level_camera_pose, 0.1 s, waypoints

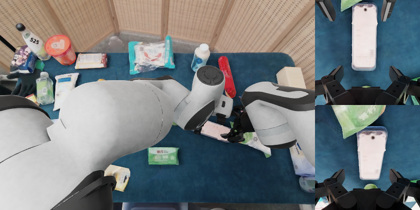R 277 754 220, -44 89 15, -31 1 -95, 85. L 176 744 238, 13 99 -5, -32 -1 -95, 85. Camera 839, 0 92 38, 100 0 0
R569688305456589515469501405085 L544686309513599495468499405085

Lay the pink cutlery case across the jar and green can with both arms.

R570688302458590514467499405085 L544689311512599496468500405085
